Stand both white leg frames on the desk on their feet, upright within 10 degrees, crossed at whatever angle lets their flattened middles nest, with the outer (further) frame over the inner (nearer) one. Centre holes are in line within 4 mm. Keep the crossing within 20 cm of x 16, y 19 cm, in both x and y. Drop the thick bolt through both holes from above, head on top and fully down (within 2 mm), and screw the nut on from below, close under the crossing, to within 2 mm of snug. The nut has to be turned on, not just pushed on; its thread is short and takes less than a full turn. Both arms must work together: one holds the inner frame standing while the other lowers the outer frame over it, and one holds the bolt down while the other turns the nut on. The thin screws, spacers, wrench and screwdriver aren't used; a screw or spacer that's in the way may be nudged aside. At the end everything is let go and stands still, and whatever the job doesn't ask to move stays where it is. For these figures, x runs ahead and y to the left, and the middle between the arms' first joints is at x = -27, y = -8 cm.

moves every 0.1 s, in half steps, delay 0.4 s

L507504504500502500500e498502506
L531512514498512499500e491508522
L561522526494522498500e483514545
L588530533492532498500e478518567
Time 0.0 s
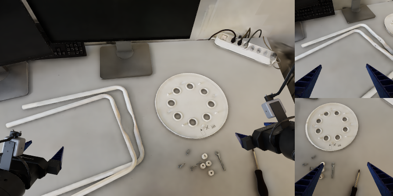C563 R582663307481582554594500533104e625624219 L422666294513560579598501483104e414636177

L610536536491542501500e475518584
L620542531488550505500e472512600
L621546522486556510500e473504609
L608548512486556517500e478496615
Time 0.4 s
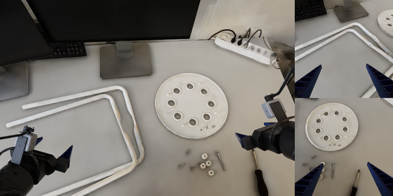C563 R582663307481582554594500533104e625624219 L433670298525562574595500468104e411638185

L590550502486556523500e482484614
L564550496486554529500e485474611
L536546493487548534500e488466601
L511542493489542534500e492462590
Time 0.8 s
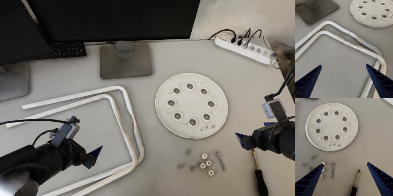C563 R582663307481582554594500533104e625624219 L458679303546571554575501434104e406639206

L491536495491536533500e495460574
L479528500493528529500e496464558
L477518501493518521500e499472542
L483510501496510513500e498482525
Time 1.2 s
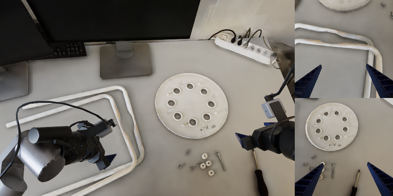C563 R582663307481582554594500533104e625624219 L467689301543585530546508411104e403633226

L491504501498504506500e499492510
hold
hold
hold
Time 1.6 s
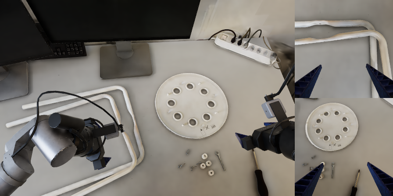C563 R582663307481582554594500533104e625624219 L463693301532592521531510405104e403628235

hold
L502502501501502503500e499500502
L512504502503508503500e503498509
L526506504506516506500e508494521
L537508508511524512500e513492532
L546508507516532516500e517488539
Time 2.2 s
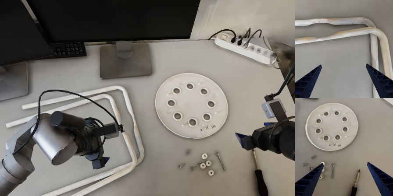C563 R582663307481582554594500533104e625624219 L462693301531593520530511405104e403627237

L553510505517538518500e519482546
L553510505519544521500e523478552
L551510506522548522500e525474552
L545510504524550524500e527468553
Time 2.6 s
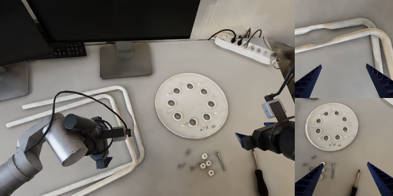C563 R582663307481582554594500533104e625624219 L468695303527594523513520403104e405625243

L540512500523552526500e529464554
L532510500523552526500e530460550
L519508500520550528500e528458545
L510508501520548528500e529456541
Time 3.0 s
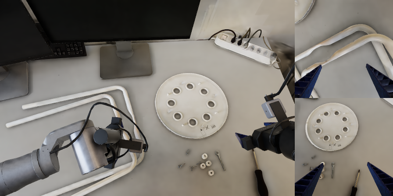C563 R582663307481582554594500533104e625624219 L478698304519593530477534409104e410619253

L503506503519546525500e526456536
L496506501515542524500e522458528
L491502503514534521500e520462523
L491502501511528518500e517470518
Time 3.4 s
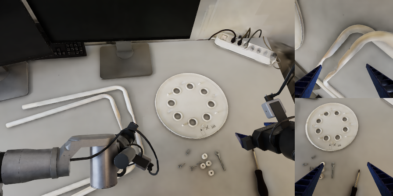C563 R582663307481582554594500533104e625624219 L482699306513591540439539431104e415611262

L492502499508522513500e513476513
L496500499504514508500e506486506
Le503494503
L505500497
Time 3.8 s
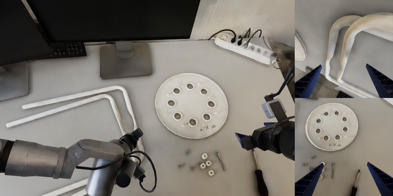C563 R582663307481582554594500533104e625624219 L479700307509588546418533453104e419604267

L503500497
L505500497
L503500497
hold
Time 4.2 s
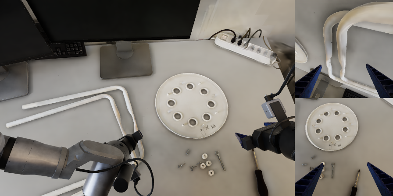C563 R582663307481582554594500533104e625624219 L479700307509588548415531458104e420601268

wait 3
L504510506501500498460
L507520511501498498460
L505526510500498500460
L503522509500500500467e497538489
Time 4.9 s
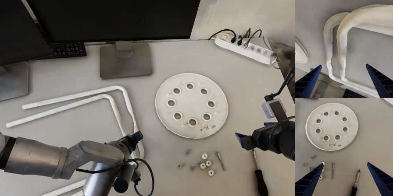C563 R582663307481582554594500533104e625624219 L479700306509588547415531458104e421602268

L499518508500500500479e492538487
L498510506500496500492
L500508506
L501508504
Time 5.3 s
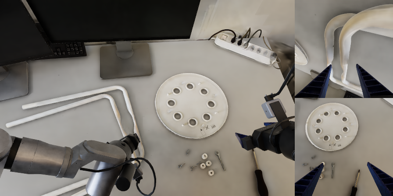C563 R582663307481582554594500533104e625624219 L481704308510587548414532459045e422605268

L498510506
L501510504e496520492
L501512504e497520491
L499510504
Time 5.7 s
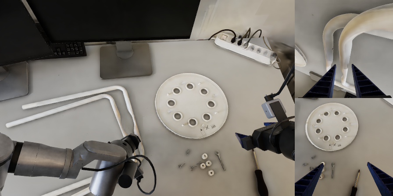C563 R582663307481582554594500533104e625624219 L481706309510587548415532458038e421609267

L499504504
hold
hold
hold
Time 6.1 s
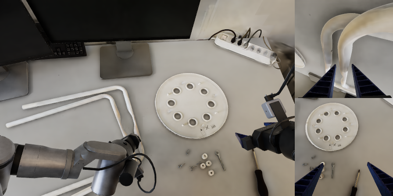C563 R582663307481582554594500533104e625624219 L481708310510587548415532458038e421611266

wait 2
L500500500500500500462
L500500500500500500462
L500500500500500500477
L500500500500500500483
L500500500500500500483
